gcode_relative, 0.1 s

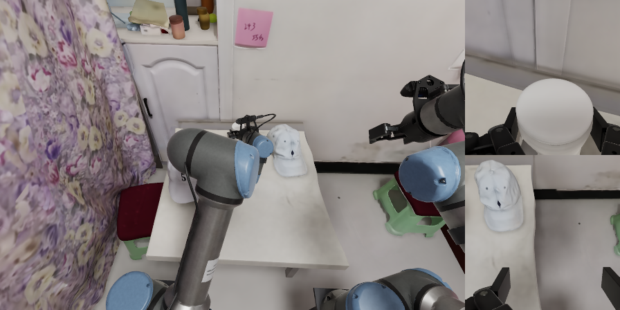R 374 -366 419, 47 -1 -88, 1 -100 2, 87. L 727 53 98, 80 32 -50, 37 -93 0, 68. Camera -95 45 896, 64 3 -77, 5 -100 0

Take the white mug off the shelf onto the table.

T2 G91 G1 X0.0 Y0.0 Z0.0 A0.0 B0.0 C0.0 S33.9
